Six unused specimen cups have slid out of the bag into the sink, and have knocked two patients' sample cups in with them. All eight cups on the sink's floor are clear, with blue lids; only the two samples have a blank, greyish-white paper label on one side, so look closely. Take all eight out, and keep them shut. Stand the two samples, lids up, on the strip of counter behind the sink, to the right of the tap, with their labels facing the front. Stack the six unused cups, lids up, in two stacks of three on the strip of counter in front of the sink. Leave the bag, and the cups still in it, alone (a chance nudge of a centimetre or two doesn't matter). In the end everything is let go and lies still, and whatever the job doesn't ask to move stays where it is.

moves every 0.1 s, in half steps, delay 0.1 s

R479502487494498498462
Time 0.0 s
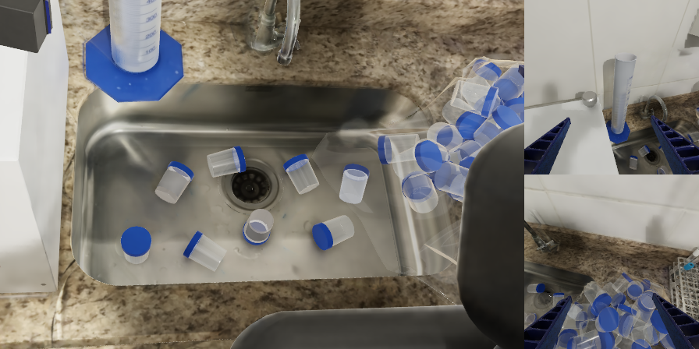C562 R618644373472558576594500535104e654645281 L462581334517524596598497483104e432603220

R457504476488494495462
R421512468484488491476
R398522463480486489494e516444551
R386528463481484487500e509434560
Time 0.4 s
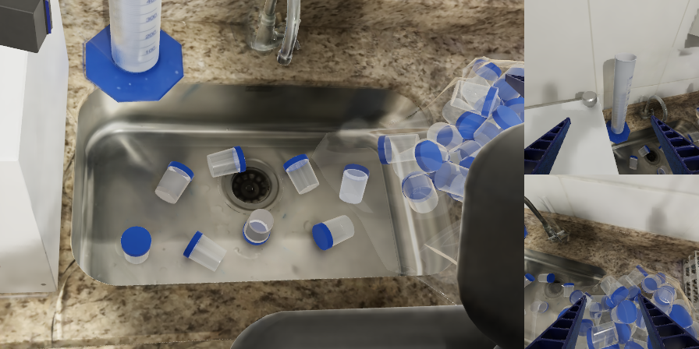C562 R607647368470567568592501539067e654642287 L462581334517524596598497483104e432603220

R386536463481484487500
R382538461483482487500
R382538461485482487500e448468580
R384540461491482488500e445468570
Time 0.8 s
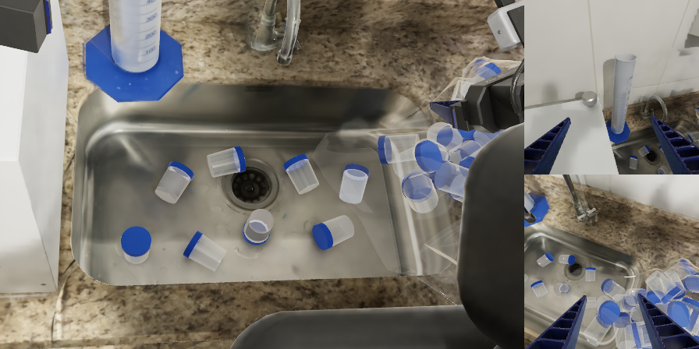C562 R583654360470578555587499549067e648634302 L462581334517524596598497483104e432603220

R390544461495482486500
R388552459499482488500
R390554459503482488500
R394560457507478488500e428492537
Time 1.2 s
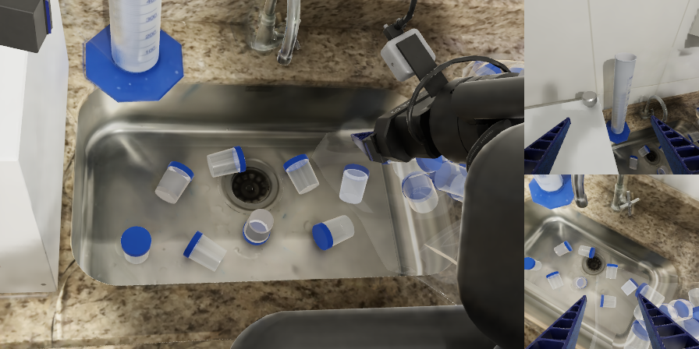C562 R559663352470582550580493559067e634632313 L462581334517524596598497483104e432603220

R394562457509474488500e432486533
R402568462510470490500
R400572461512466495500
R408582464508458498500
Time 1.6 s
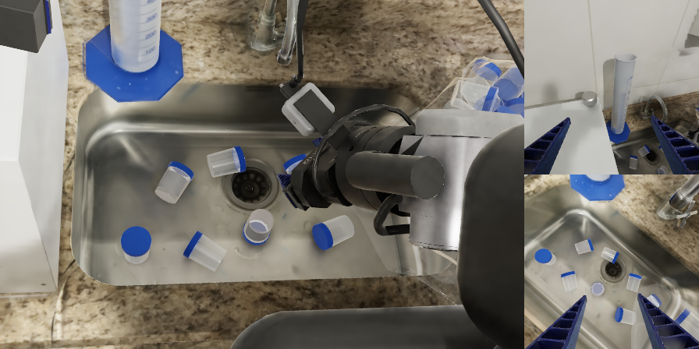C562 R537676344465580550566484573067e620634318 L462581334517524596598497483104e432603220

R408588464504454502500e480526489
R417592472500452508500
R417596472495448512500
R429602481489448518500
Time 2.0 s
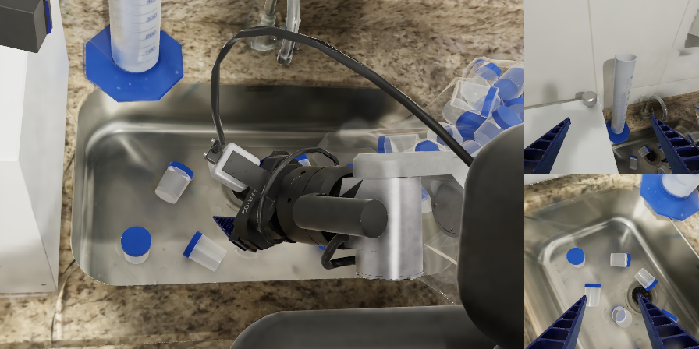C562 R516693336445576535536484592067e616639316 L462581334517524596598497483104e432603220

R429602481483448519500
R444588493485460517500
R452570502489468516500e454500508
R468552503494478510500e456504502
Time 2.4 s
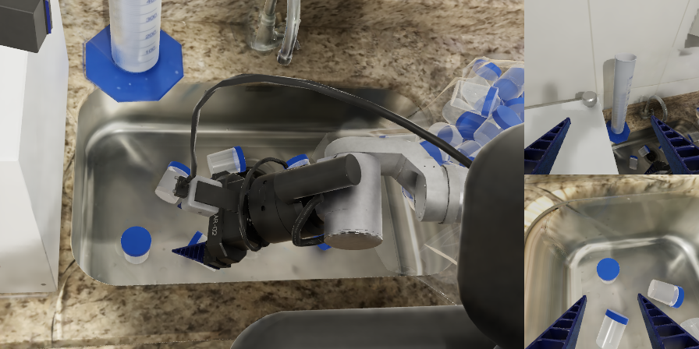C562 R502711331427569504502497600067e613640316 L462581334517524596598497483104e432603220

R476538507496486508500
R482528505496492504500
R486522505498498502500
R492510502
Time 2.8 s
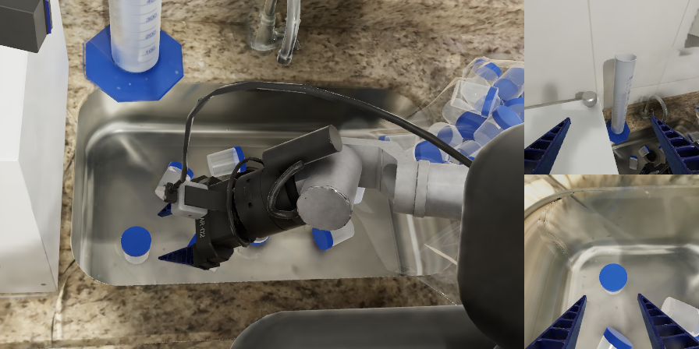C562 R496719331424565494491500600067e606642315 L462581334517524596598497483104e432603220

hold
hold
hold
R482510503
R466524502
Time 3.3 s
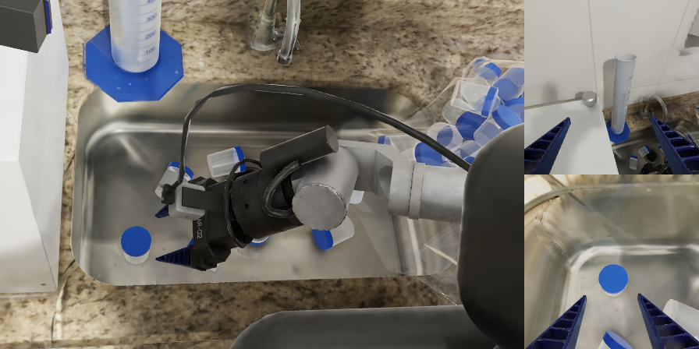C562 R495720331424565494491500600067e603643314 L462581334517524596598497483104e432603220

R460530498
R466532502
R478522501498500500492
R488514501498500500492
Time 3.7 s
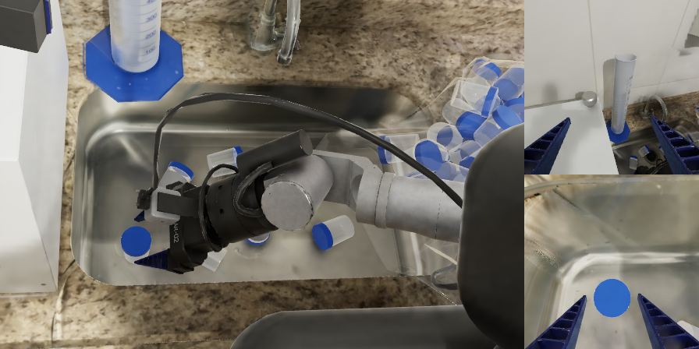C562 R488725331424564493491500600065e594646311 L462581334517524596598497483104e432603220

R496508502500502500469
R496504498500500500473
R500502498500498498485
R500504498498500498489
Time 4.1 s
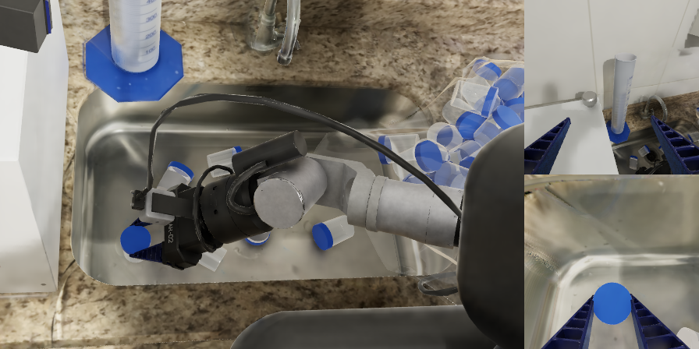C562 R486726331423564493491500600044e592647310 L462581334517524596598497483104e432603220

R502492498500500500489
R504478498500498500489
R518454497502490498490
R529436489502484496490
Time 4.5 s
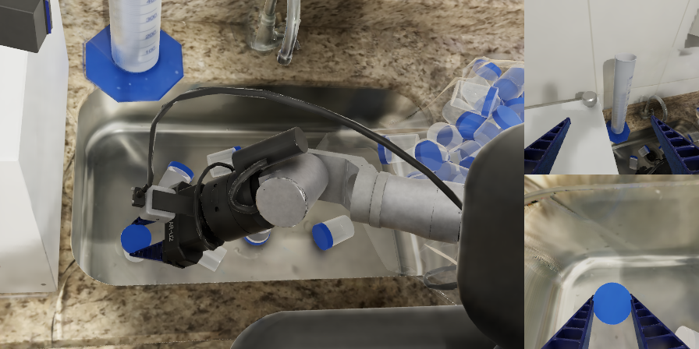C562 R487723331424564492490501600044e594645311 L462581334517524596598497483104e432603220

R537432488502482496490
R539434482502478496490
R525460489502488498490
R504486498
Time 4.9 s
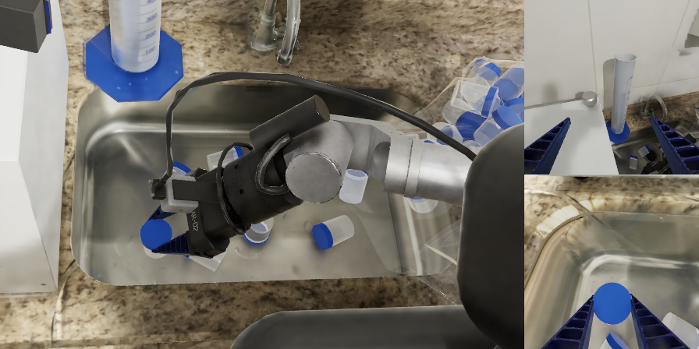C562 R494711329427566484478500598044e602638318 L462581334517524596598497483104e432603220

hold
hold
hold
hold
R524472491502490500490 L515512515506504492463
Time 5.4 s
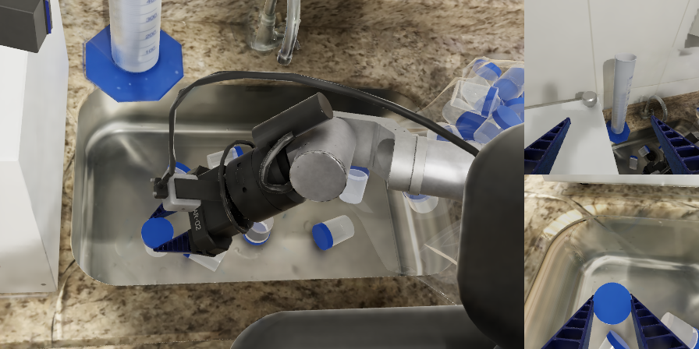C562 R494710328427566483478500597044e604637318 L462581334517524596598497483104e432603220

R547442482504482500490 L531524527511508484463
R563414479506482502490 L552546550511512476476
R570400465506482506490 L565556571513512471493
R578402457504484506490 L575574573505514468500
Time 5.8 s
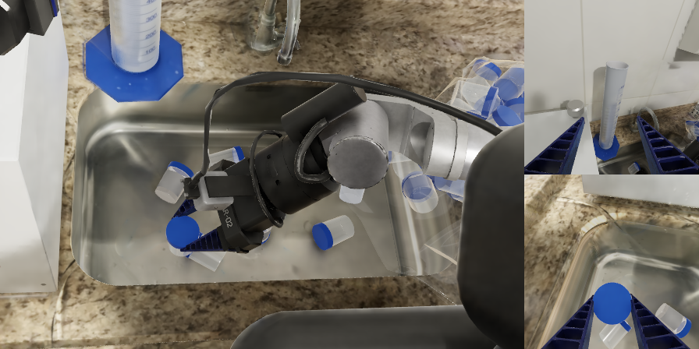C562 R505697324429566478467497594044e615631320 L469585343524511596596486477068e432605221

R580408450502486506490e595466484 L581578572499516468500
R581432436498490502490e591478474 L575574563491512468500
R584452422494494500490 L576570555487510467500
R574476421494494500490 L574570547483506467500
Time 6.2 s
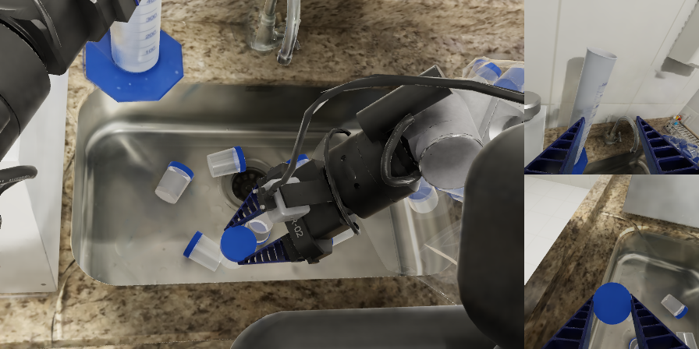C562 R522681313429565472460496591044e633624318 L484600357534505594588463470067e428606234

R563494429492496498490 L572574543479502467500
R540512452494498498490 L577584533476498463500
R523526471 L581594528470494457500
R511518486 L585600514468490455500
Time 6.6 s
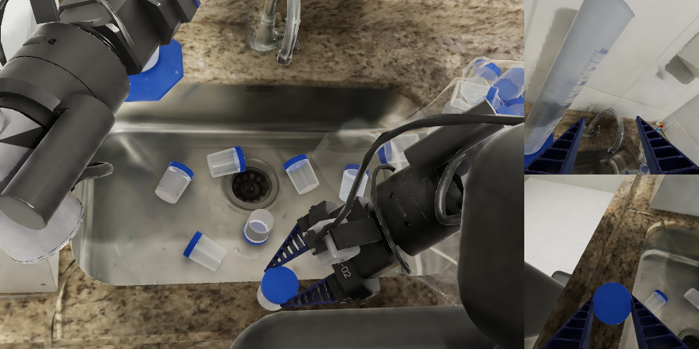C562 R533681302431564468458499591044e644621312 L497617366534511593575436481067e429620252

R504506494 L582602504468488455500
L578608492466486450500
L569612485464484450500
L561616477460484448500
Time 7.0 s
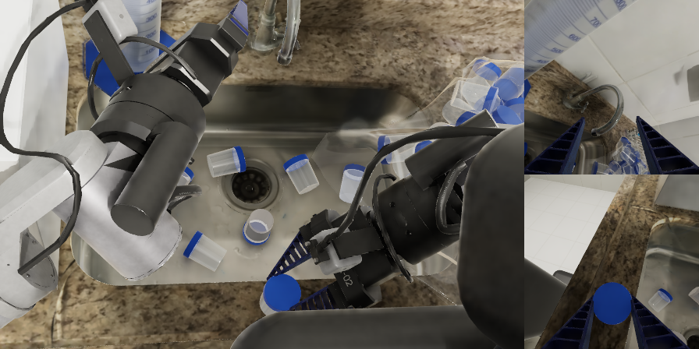C562 R534683301431564468457500591044e645622311 L513639366530523593548413506067e444648262

L551620474456482448500
L543624468452482448500
L538622464452482448500
L530624459448482446500
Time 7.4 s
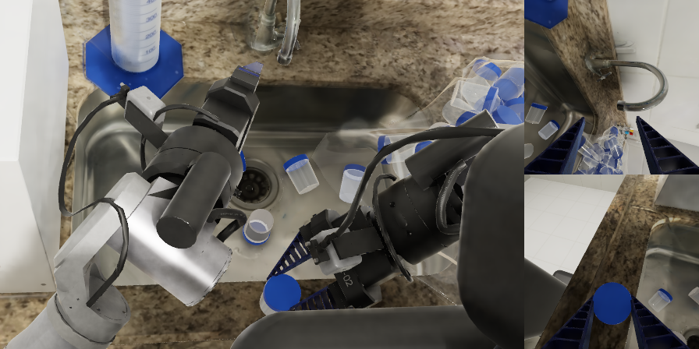C562 R534683301431564468457500590044e645622311 L523663361530540587509408539067e462664255

L526626455444482445500
L514624455440480449500
L512622453436480451500
L508620454434480457500
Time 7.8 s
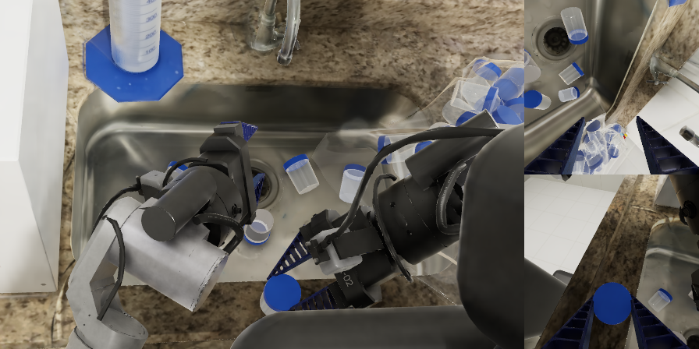C562 R534683301431564468457500591044e645622311 L529689351540560570470437571067e473669246

L506620454434478461500e508502506
L504602462443480469500e497500514
L503590468449484478500
L505566480465488484500
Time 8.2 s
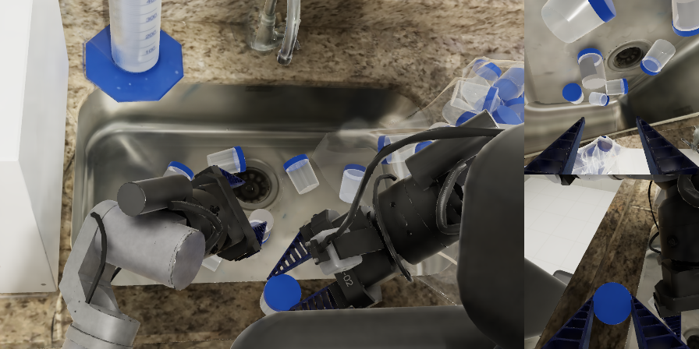C562 R534683301431564468457500591044e645622311 L531711341550574545447484583067e475670246

L506548490476492491500
L504524496488496495500e489498514
L502506500e486496507
hold
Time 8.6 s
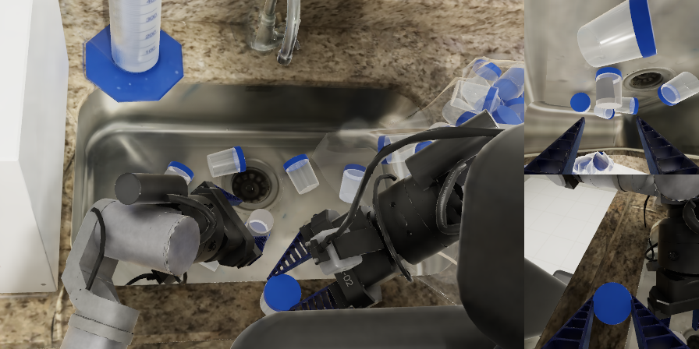C562 R534683301431564468457500591044e645622311 L532719339553577537443500582067e476670249

hold
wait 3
R500510498 L510518506
R498520498 L520536511
R498518498 L526542511
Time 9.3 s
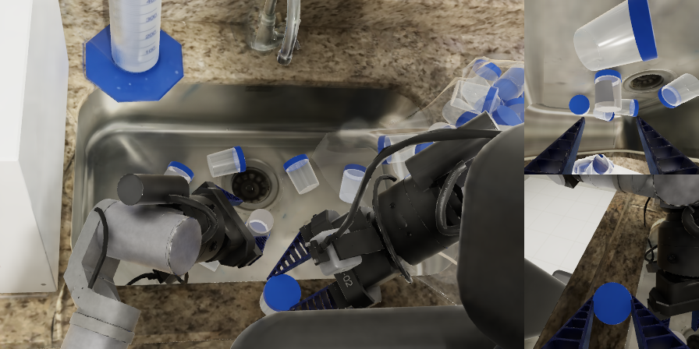C562 R534684301431564468458500591044e645623311 L533722340553577537443500582067e476670250

R498512498 L525540513e501500524
R498506498498500500522 L520526511500500500488e489496524
R498504498498500500522 L510516504500502500488
R504498500500500500515 L504508502500500500467
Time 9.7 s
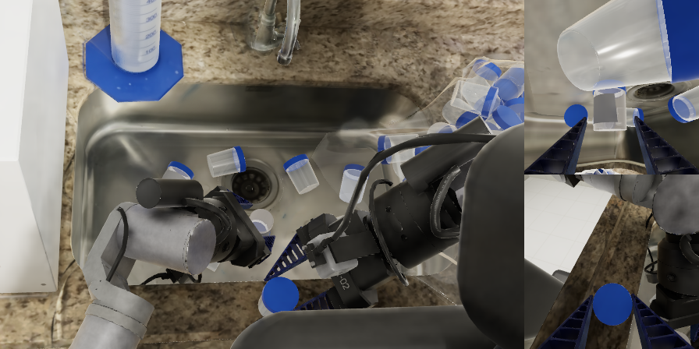C562 R534686301431564468458500591056e645624311 L538728343553576537443500582059e477670254

R508492502 L500504502500500500472
R518482507 L502500500500500500484e486496509
R526476511 L502500500500500500490e482494509
R533470518 L502500500500502500490
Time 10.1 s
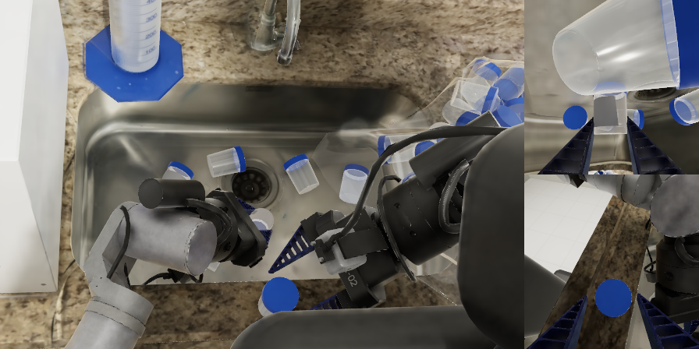C562 R536684301431564468458501591065e647622310 L538729343553576537443500582039e475670255

R535466518 L502500500500500500490
R525482533480520491500e510496492
R514498549459540480500e494508504
R501512564445554473500
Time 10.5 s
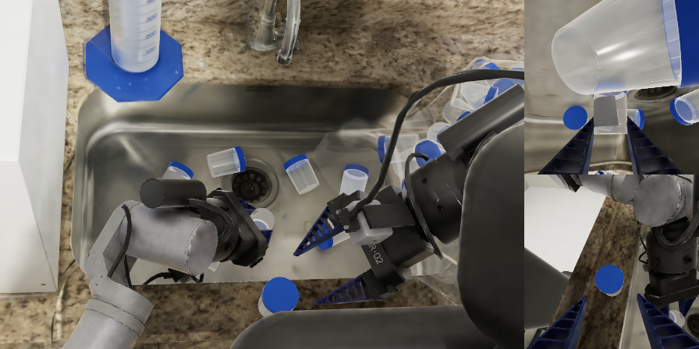C562 R543679307431565468468512594065e650618308 L538729343553576537443500582039e475669255

R493518570437562471500 Le484494507
R495524570433566471500 L500484500504506504490e480492507
R497526568433566469500 L498468500508512506490
R497524568435568469500 L498458504527530517490
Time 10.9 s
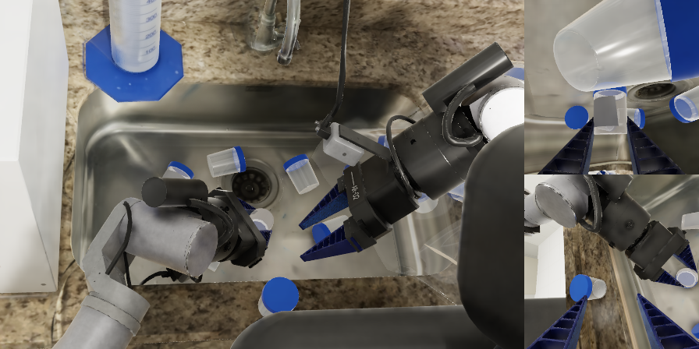C562 R542683320430565470519557580065e644620312 L538727343552577537445498583039e472668256

R495520568435568471500 L496460502545546530490
R495518566435566473500e461516518 L496468502554558540490
R493518566435568473500e457518518 L496474500558564547490
R489512568435568475500 L494474500556566549490
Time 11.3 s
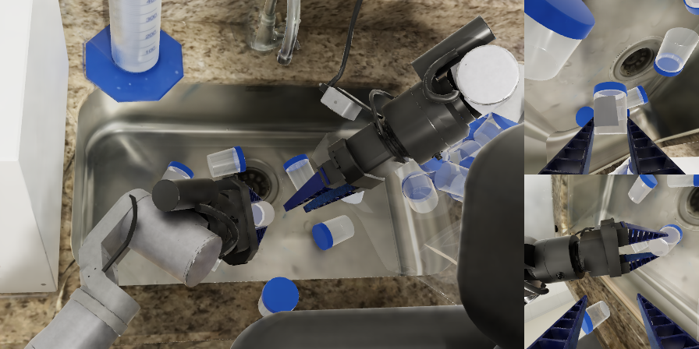C562 R541687334430566474562575523065e637622317 L536720344547576544483458589039e464665258

R491512568437564475500 L496474498554566548490
R491512558447556478500 L494470500554568550490e463472516
R492512550457548482500 L492470496552568550490e465472514
R487514531468534489500 L490466498552566550490
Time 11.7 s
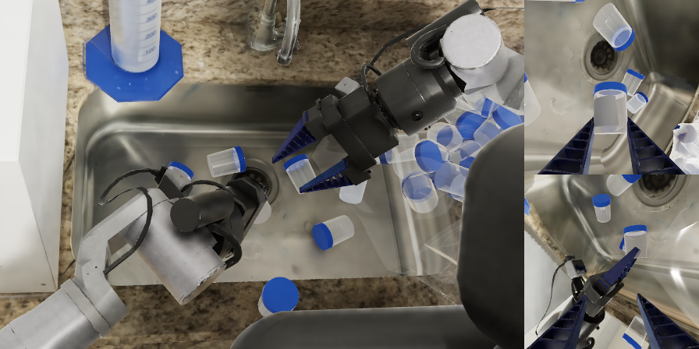C562 R539689347430567477570560461065e629623320 L534715344543573552545432558039e455659262

R483516519478522491500 L488468497552566552490
R488510507490510496500 L490466496552566554490
R494502502 L488468495552564554490
L488468495550564556490
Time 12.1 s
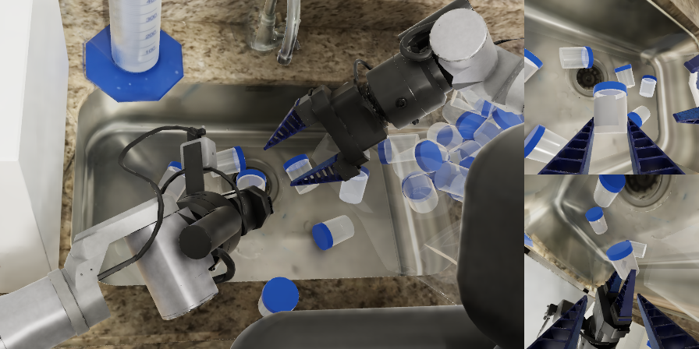C562 R537691350430568478566550444065e624623321 L530708344541569560586449500039e447650266

L484468493548564556490
L486470493544558552490e474464507
L486474493540550548490e480472501
L490482494530538535490
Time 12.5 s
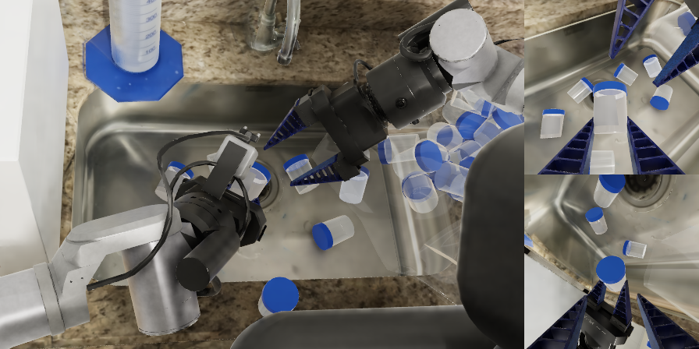C562 R537691350430568478566550444065e624623321 L527702344542563565586496449039e441642270

L490486496523530529490
L496492496511516515490
L500498496
hold
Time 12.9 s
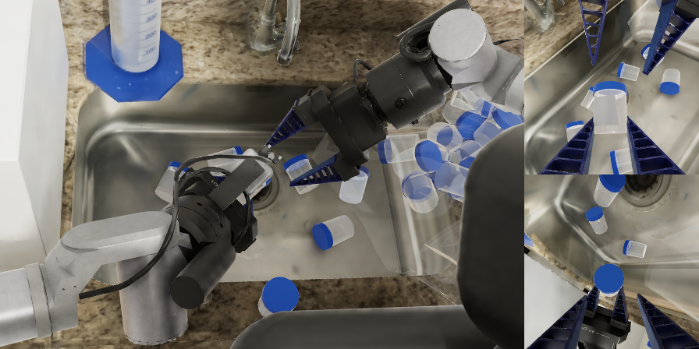C562 R536691350430568478566550444065e624623321 L525699344542561567575518436039e439638270

hold
hold
hold
hold
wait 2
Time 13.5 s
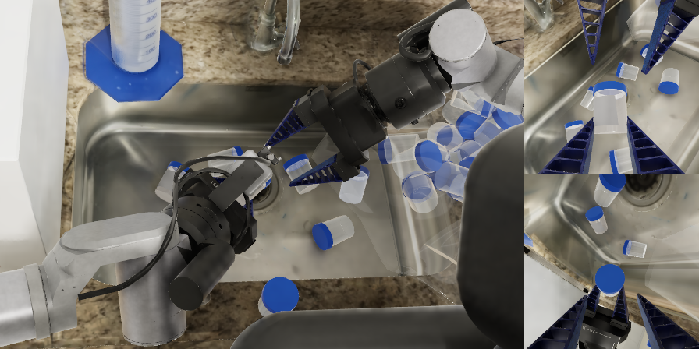C562 R536691350430568478566550444065e624624321 L525699343543561566575517436039e439638270

hold
R486512499
R472526499
R468534495
R470536495
R480526493498498500493
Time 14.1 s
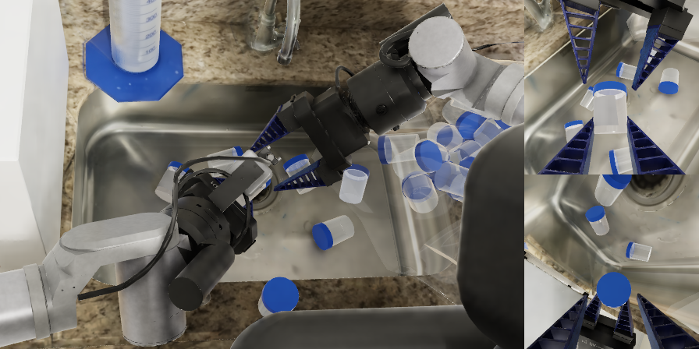C562 R531696350430568478566551444065e619626322 L525699343543561566575517436039e439638270

R490516496498498500493
R498508502500502498470
R498504500500502500473
R500502498500500500485
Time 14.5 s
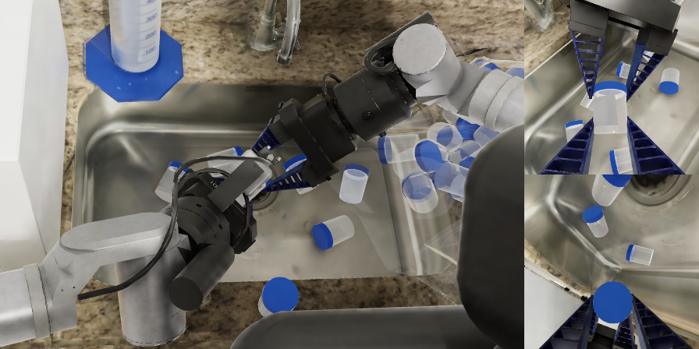C562 R528699349430568477567550445046e616628322 L525699343543561566575518436039e439638270

R500500500500500500488
R500500500500500500488 L502498500500500500526
R500500500500500500488 L502498500500500500526
L494490490500500500518
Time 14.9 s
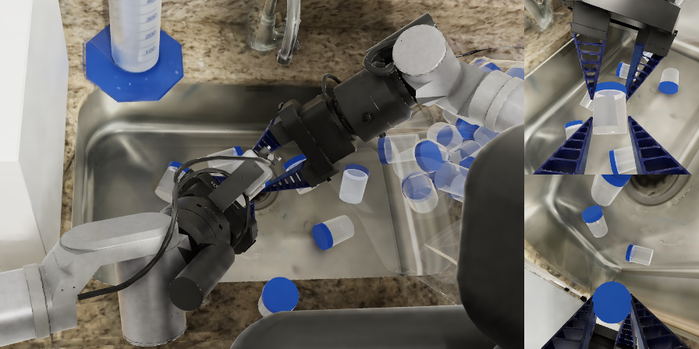C562 R528699349430568477567550445045e616628322 L525699343543561566575517436053e438637270

L485482479
R511486517512494503490 L474468465
R521472533524488507490 L470458457
R533454566549478512490 L484474459473476483492
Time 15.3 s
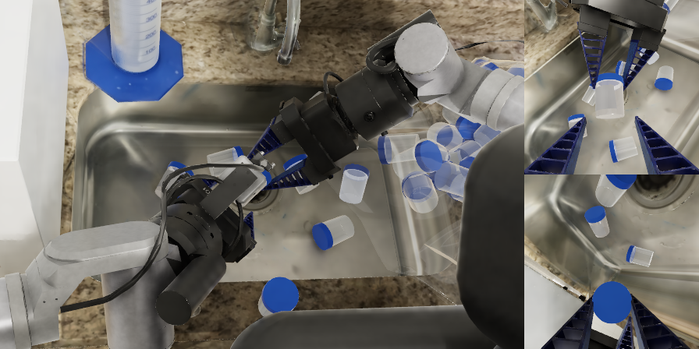C562 R529698350430568479567554450045e617627322 L522694338543561566575517436063e436633268

R538446586569468515490 L499492468446452466492
R549444602581462514490 L511498482440438459495
R557450607590458512490 L513504489436430459500e531550519
R569458609594458504490 L510512490438422463500e543566518
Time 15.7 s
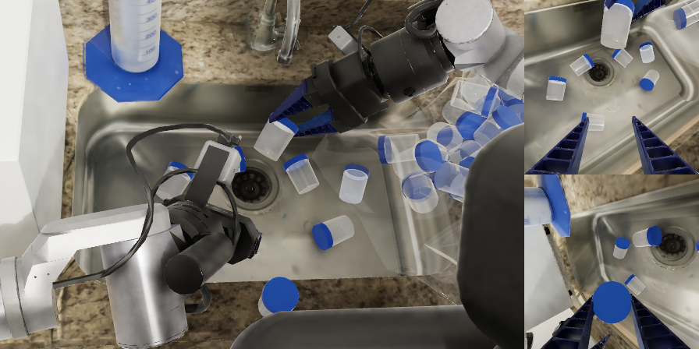C562 R538688368426567496567574505045e623623322 L522694330538576553592476470057e436633269

R573466605594458500490 L506514496439416467500
R569470601593456490490e520506491 L506520496443414469500
R568476601589462482490e514508493 L500520504447412474500
R550482588577466481490 L496528506451408474500
